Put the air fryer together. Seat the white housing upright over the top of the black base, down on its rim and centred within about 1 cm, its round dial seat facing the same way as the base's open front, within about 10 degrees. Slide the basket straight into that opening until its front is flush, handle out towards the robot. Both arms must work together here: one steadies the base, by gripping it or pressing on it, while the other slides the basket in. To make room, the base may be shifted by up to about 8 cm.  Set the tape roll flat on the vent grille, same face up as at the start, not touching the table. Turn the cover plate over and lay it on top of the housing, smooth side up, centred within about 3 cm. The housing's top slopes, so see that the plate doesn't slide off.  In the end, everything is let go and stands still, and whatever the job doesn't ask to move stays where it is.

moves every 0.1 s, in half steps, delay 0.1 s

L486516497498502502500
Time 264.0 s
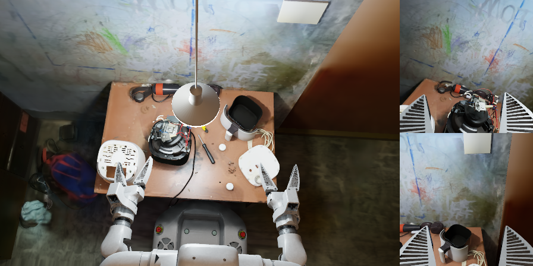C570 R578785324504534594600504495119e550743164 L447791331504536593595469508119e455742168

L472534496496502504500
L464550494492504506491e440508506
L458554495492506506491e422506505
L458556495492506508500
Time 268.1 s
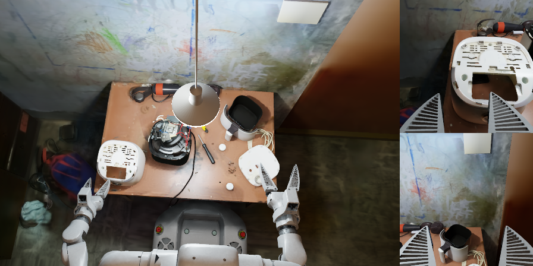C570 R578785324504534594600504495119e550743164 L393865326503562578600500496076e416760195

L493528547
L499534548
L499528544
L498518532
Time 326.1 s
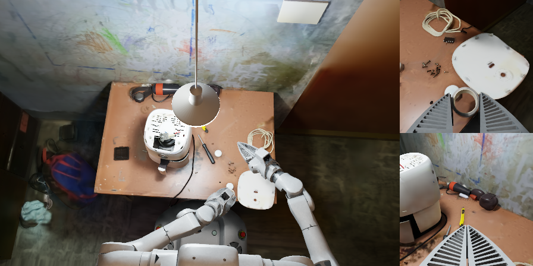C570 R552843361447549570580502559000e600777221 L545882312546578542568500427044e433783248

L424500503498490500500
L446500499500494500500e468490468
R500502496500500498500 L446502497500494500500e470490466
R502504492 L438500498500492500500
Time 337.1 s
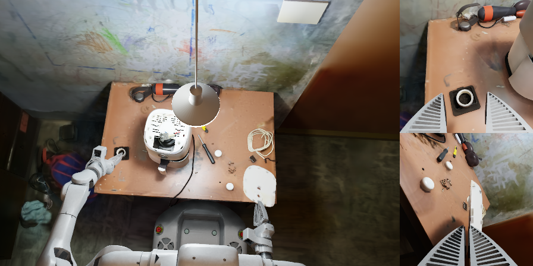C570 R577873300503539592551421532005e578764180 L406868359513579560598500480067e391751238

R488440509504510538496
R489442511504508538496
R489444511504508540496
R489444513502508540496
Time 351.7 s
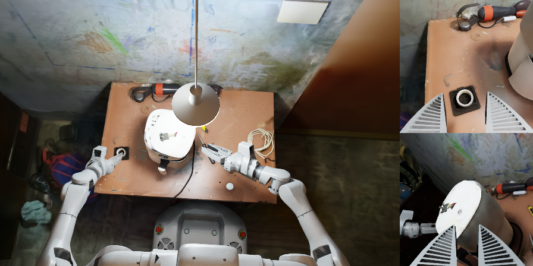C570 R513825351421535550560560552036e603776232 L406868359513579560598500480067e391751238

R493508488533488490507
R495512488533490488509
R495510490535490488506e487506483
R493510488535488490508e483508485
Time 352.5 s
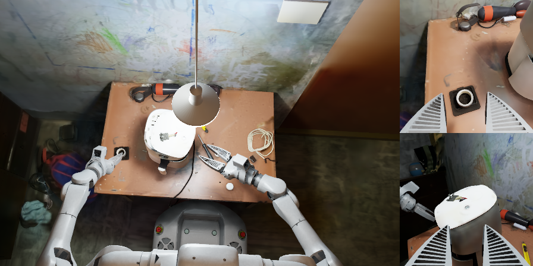C570 R512830348419524553557516581056e600777226 L406868359513579560598500480067e391751238

R492506492535488488506
R492504496535490488508
R490502497535490490506
R482504505528492492506
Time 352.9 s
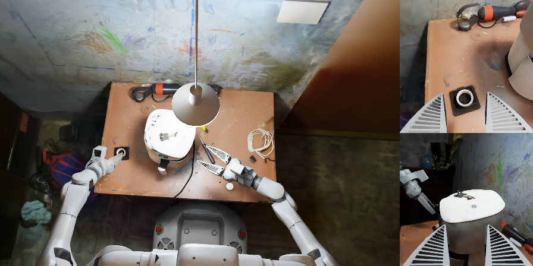C570 R511832346416519551551491586065e597779228 L406868359513579560598500480067e391751238

R475506512520494495500
R481500513510496497500
R485498513
R483502511
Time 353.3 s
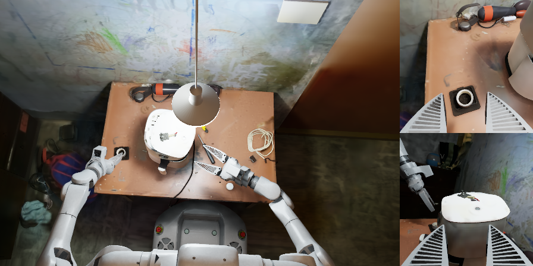C570 R508834347415517551547479586069e593781232 L406868359513579560598500480067e391751238

R480506507
R484502507
R488502507
R488504507
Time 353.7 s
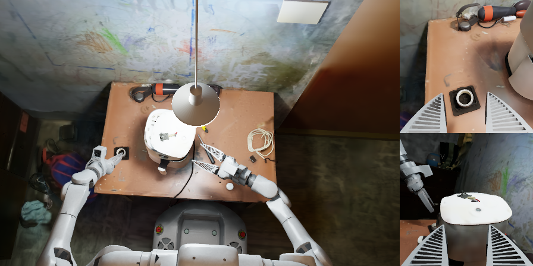C570 R505835349415516550547479586069e591782234 L406868359513579560598500480067e391751238

R486504507
R486502507
R490500505
R496500502
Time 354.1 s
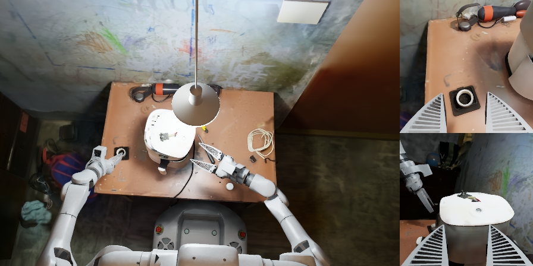C570 R503835350415516550547479586069e590782235 L406868359513579560598500480067e391751238

hold
Re490504501
Re490504501
R498504498
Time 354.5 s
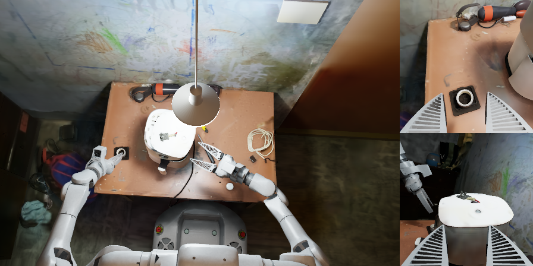C570 R503834350415516550547479586069e589783235 L406868359513579560598500480067e391751238

R500506496
hold
hold
hold
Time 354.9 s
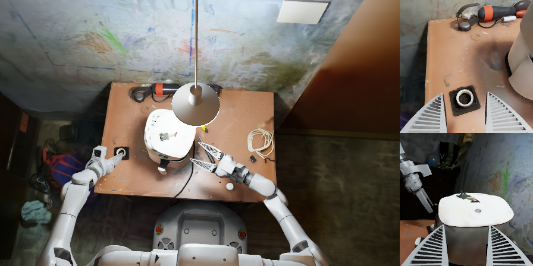C570 R503835350415516550547479586069e589783235 L406868359513579560598500480067e391751238

hold
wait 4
R496500502
R494500504
R490500507
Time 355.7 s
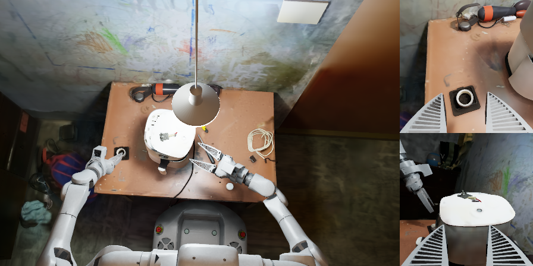C570 R502835350415516550547479586069e588783235 L406868359513579560598500480067e391751238

R488500509
R489498511
R490496507
R490496507
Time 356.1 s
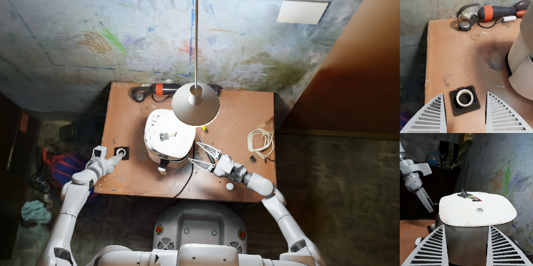C570 R501836351415517550547479586069e587783236 L406868359513579560598500480067e391751238

R488498509
R487498511
R490496509
R490494509
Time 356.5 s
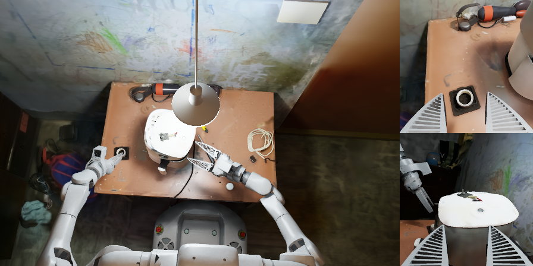C570 R500837352415517550547480586069e586783237 L406868359513579560598500480067e391751238

R488496509
R486496509
R490496509
R492496508
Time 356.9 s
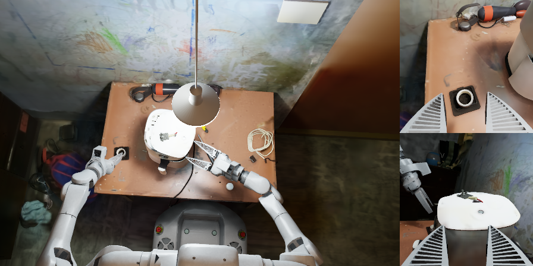C570 R498836353415517550547479586069e585784238 L406868359513579560598500480067e391751238

R490494509
R489494511
R490494509
R490492509
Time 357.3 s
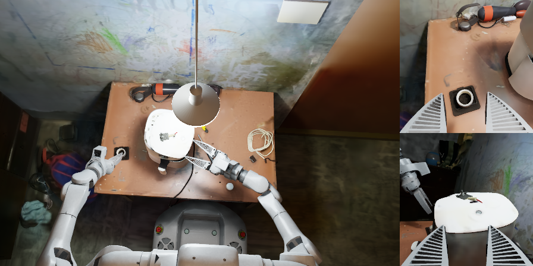C570 R497836354415517550547480586069e584784238 L406868359513579560598500480067e391751238

R488494509
R487492511
R490492509
R490494509
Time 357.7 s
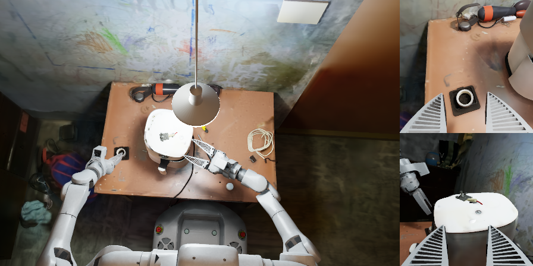C570 R495836355415517550547480586069e583784239 L406868359513579560598500480067e391751238

R489494511
R489492511
R492494508
R490494509
